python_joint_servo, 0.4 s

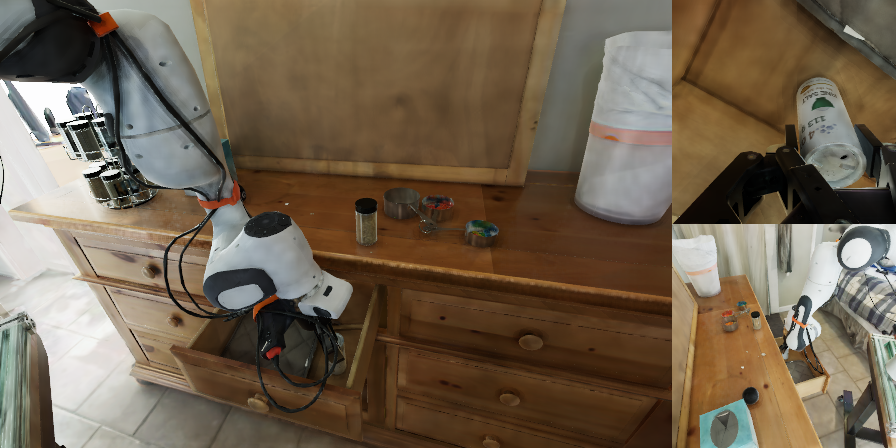R joints -9 53 -1 -121 20 188 -7, 551 -144 -186, 24 -9 -97, 38 93 0, 45. Camera 302 -512 402, 51 68 -53, 77 -63 -7
arm.servo_j([-0.161, 0.930, -0.021, -2.114, 0.350, 3.289, -0.124])
arm.gripper.move(0.045)

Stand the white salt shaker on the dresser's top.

arm.servo_j([-0.161, 0.916, -0.020, -2.130, 0.350, 3.290, -0.125])
arm.gripper.move(0.001)
